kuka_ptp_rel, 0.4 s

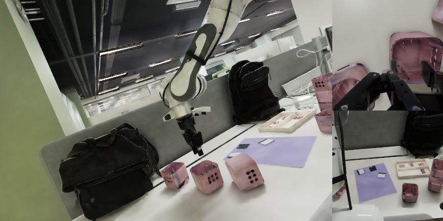R joints 10 34 23 -103 -12 133 -53, 547 335 136, -7 2 -100, -100 0 7, 36. Camera -83 600 399, 95 -30 -7, -31 -88 -36

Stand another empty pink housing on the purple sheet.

PTP_REL {A1 0.77, A2 1.48, A3 -0.40, A4 0.84, A5 -0.96, A6 0.45, A7 0.95}
GRIP(36.1)
